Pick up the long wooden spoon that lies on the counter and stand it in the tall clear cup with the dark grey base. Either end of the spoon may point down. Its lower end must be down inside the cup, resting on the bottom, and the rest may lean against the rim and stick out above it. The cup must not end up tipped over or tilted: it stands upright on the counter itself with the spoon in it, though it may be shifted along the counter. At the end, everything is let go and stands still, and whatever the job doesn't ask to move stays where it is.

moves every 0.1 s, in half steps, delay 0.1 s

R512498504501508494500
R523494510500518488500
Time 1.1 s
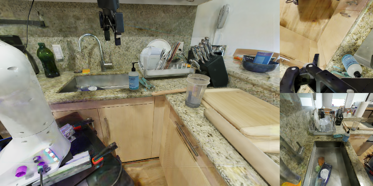C527 R471509376496599516439485578089e383447288

R538492514501530478500
R550490516498538471500
R556492515499542467500
R559490513499544465500
R559490511499546465500
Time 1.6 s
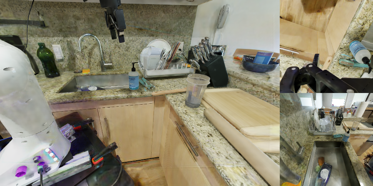C527 R478507380511598516453491588089e380447291

R559490509499546465500
R557490509499544465500
R551492508499540469500
R546492505498534473500
R534496501499522482500
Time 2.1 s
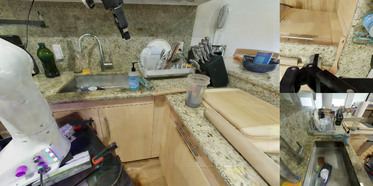C527 R486506383531595511474497596089e375447297

R530496501498518484500
R530496501500518486500
R530494503498518486500
R530496503498518486500
R530494505498518486500
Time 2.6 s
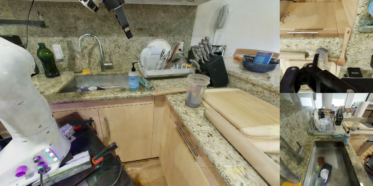C527 R490505384540592507486499599089e373447301

R528494504498516486500
R524494502500512490500
R518494501499506492500
R516494498499504494500
R514494498499502494500
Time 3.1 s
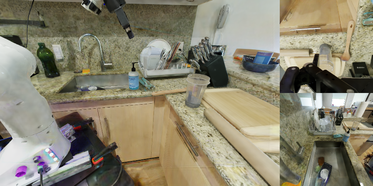C527 R493505385545589504493499600089e372447304

R512494498
R510496500
R506498501
hold
hold
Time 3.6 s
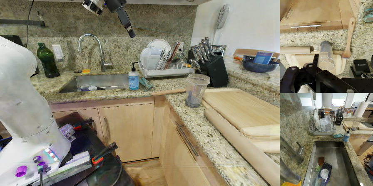C527 R494504385547588503494500600089e372447305

hold
hold
R517522511499500504500
R533544523
R533544523
R542558529499500508493
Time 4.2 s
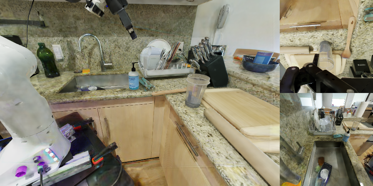C527 R496506386547588503494500600089e374445307

R546562533499498508493
R553566538498498510494
R558572541498498510496
R560574544498498510495
R562574546500498510500
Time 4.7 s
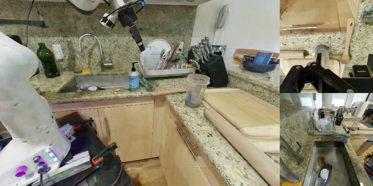C527 R505518391543590503493501600079e386440315

R560576546500498512494
R560576546500498512495
R560576546498498512500
R560576546498498510494
R558576545498498510494
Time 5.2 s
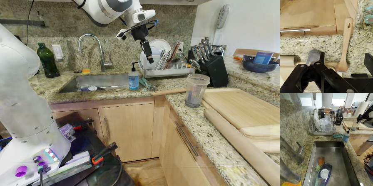C527 R514531397538592503492500600072e402435323

R558578545500498512500
R556580543500498512494
R556580543500498512494
R556582541500498512495
R554584541500498512500
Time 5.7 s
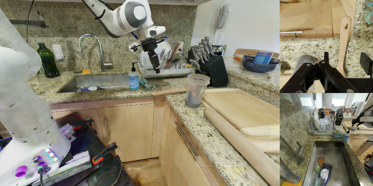C527 R524547404531595503490500599059e423436331

R555586539498498510500
R551582534499498508500
R540562526499500506500
R535554520
R528544512
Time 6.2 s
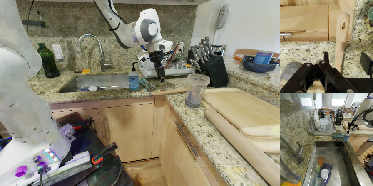C527 R532562409526597503489500599059e440442337

R525538510
R519534509
R515528508
R511524508
R509520505
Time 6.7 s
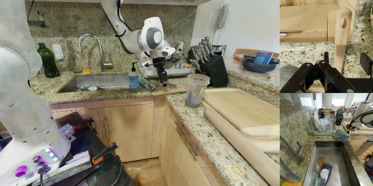C527 R536569411525597503489499599059e448445339

R509518505
R509518505
R509516505
R505512505
R504506503
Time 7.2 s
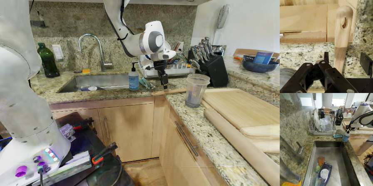C527 R537573411525597503489499599059e450447340

hold
hold
hold
hold
hold
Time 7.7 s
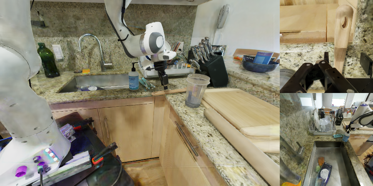C527 R538573411525597503489499599059e451447340

hold
hold
hold
hold
hold
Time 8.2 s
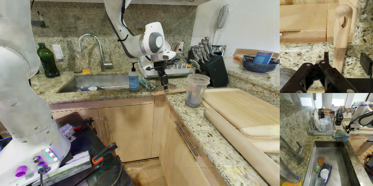C527 R538573412526597503489500599059e451448341

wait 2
R500516498
R502532498
R502544498
R502540502
R503540505
R505534507
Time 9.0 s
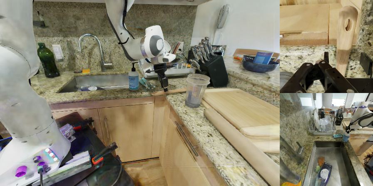C527 R538577410526597501489501599059e453449342

R507530507
R509528507
R509528509
R509526509
R509528509
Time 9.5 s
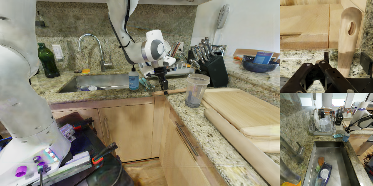C527 R538582410526597501489501599059e455451343

R507522509
R507516509
R505510509
R505508509
R505506507502500500460
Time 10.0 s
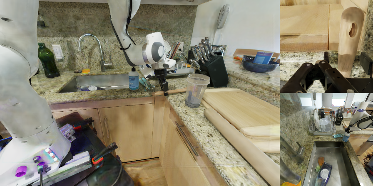C527 R539584410525597501489501599059e456452344

R503508507502500500460
R503508507502500500460
R501506504502500500460
R500506500502500500465
R501508496500500502473
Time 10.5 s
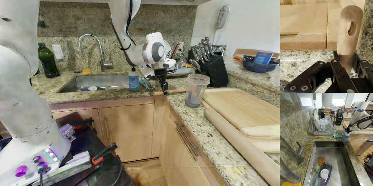C527 R539584412526597503489500599028e457452344

R501508496500500502473
R501508496500500502473
R501508496
R501508496
R501508496
R501508496
R501508496
R501508496
R501508496
R501508496
R501508496
R501508496
R501508496
R501508496
R502476500505504507490
R504446503510506514490
R505402505517510523490
R506364501520510529490
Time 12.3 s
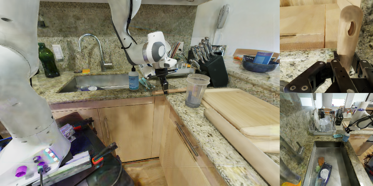C527 R540582413523597505492497600027e456452343

R505336495521510532490
R501324492521510532490
R496324489523510534490
R489330494525508534490
R486334496527508536490
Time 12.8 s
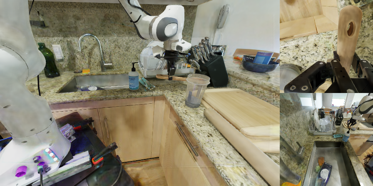C527 R544559413509598516503483599027e452447336

R488336496527510536490
R491336495528510539490
R493336493528510539490
R496338489530512541490
R498340486532512541490
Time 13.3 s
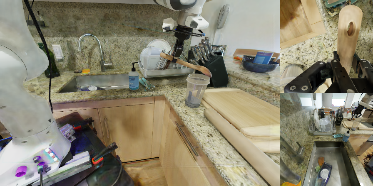C527 R546529409489594532520470593027e450445331

R501348482532514543490
R505356481532516545490
R505368479532518545490
R508374477532518545490
R508384473530518545490
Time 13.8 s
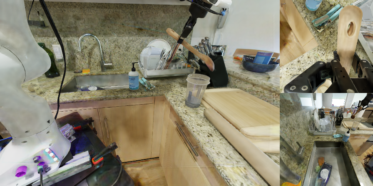C527 R549505402473583549540464584027e455447327

R507390469530518545490
R505398464529518547490
R504404460529518547490
R504416458528516543490
R502428462525514538490
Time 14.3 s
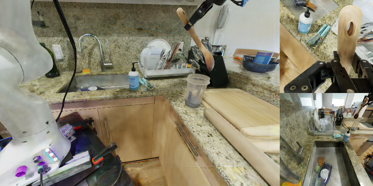C527 R552492394462566565562466571027e463453321

R497438469521510532490
R490446484517504523490
R488450488515504519490
R485454490516502517490
R484454487516502517490
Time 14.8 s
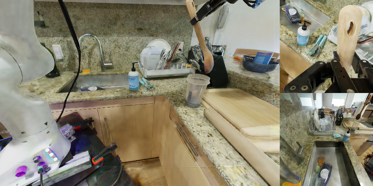C527 R555488387458555573573472563027e468456317

R484456485514502516490
R484456485514502516490
R486456486514502514490
R486456488514502514490
R483458491513500510490
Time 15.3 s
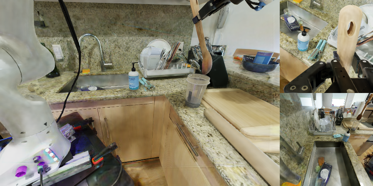C527 R556487384457549576577476559027e469457315

R482460497511498508490
R480460501510496503490
R479460505510496503490
R479460505510496503490
R479460505510496503490
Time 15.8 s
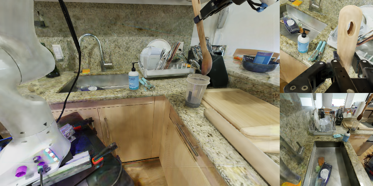C527 R556486383457547577579477557027e469458314

R484466502508496501490
R488476500
R492486499
R494494501
R496498501
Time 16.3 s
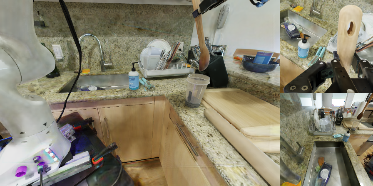C527 R554482383455543578578476558027e469457314

R498502502
R498504502
R498504500
R498504500
R498504500
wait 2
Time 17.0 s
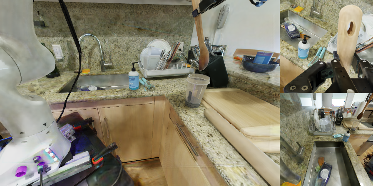C527 R554481383455543578578476558027e469457314

hold
hold
hold
hold
hold
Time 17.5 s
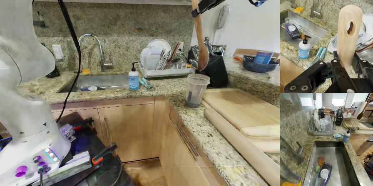C527 R553481383455543578578476558027e468457314

R504502501
R502530498
R501560496
R501586496
R499604496
R497604493
R497604493
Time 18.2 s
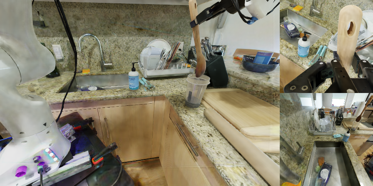C527 R554492383455541579579476557027e468457313

R497600493
R497594493497500495490
R499572496495498495490
R501562496495498495490
R503554496495498495490
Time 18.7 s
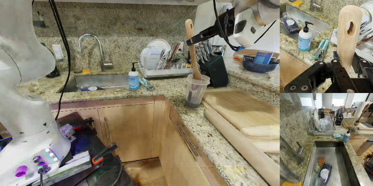C527 R553507383456540580579477556027e468457313

R504552499495496495490
R504550499497496495490
R504546501497496495490
R506542501497496495490
R506540501497496495490
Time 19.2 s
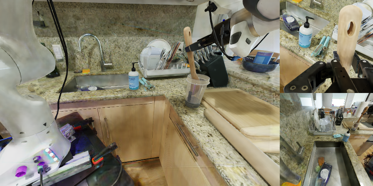C527 R552514382456541580580477556027e468457313

R506538501497496495490
R508536501495496495490
R508534501495496495490
R508528501495494495490
R508524501497494495490
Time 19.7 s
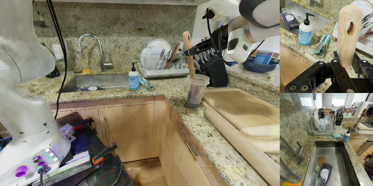C527 R552517382457541580580476555027e469457313

R508520501497496495490
R508518499497496495490
R508518499497496495490
R508516501497496495490
R508514501496496497490
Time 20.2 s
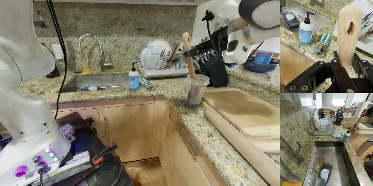C527 R552519382456542580579476556027e469457313

R508508503
R508504501
R508500499
R505500497
hold
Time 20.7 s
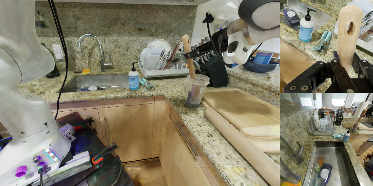C527 R553520383456543579578476557027e470458314

hold
R496498499
R496498499
R496498499
R496498499
R496498499
R496498499
R496498499
hold
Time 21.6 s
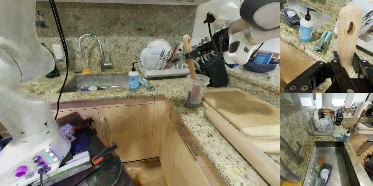C527 R553520383456543578578476558027e470459314

hold
hold
hold
R500500498500500500537
R500500498500500500537
R503498494500500500537
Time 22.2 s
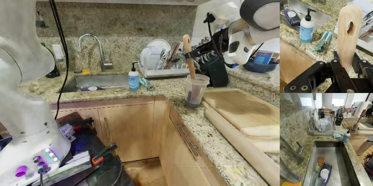C527 R553520383455543578578476558032e470459314

R505496491500500500527
R516484474500500498518
R525472457500500498508
R536452439
R545438428
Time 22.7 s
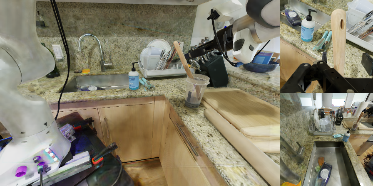C527 R554518379455543578578477558064e471460313

R547424430
R546416434
R535440459
R525466480
R517490496
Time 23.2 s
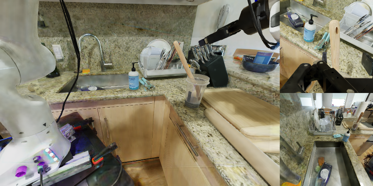C527 R560505367456544579579477557064e474463309

R512500504
R507502507
R505500507
R503498507
R501498504
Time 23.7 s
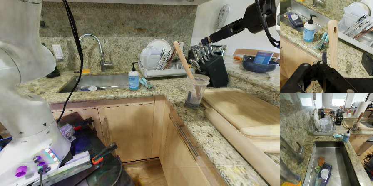C527 R562504366456543578578476557064e476466309

hold
hold
hold
hold
hold
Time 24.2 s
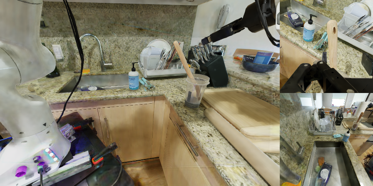C527 R562504367456544578578476558064e476466309

hold
hold
hold
hold
hold
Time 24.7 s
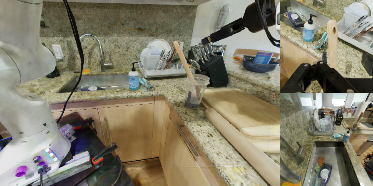C527 R562504367455544578578476558064e476466309

hold
hold
hold
hold
hold
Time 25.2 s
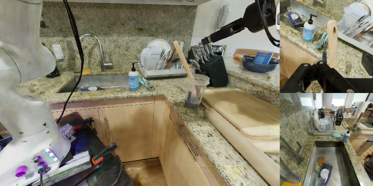C527 R562504367456544578578476558064e476466309

done
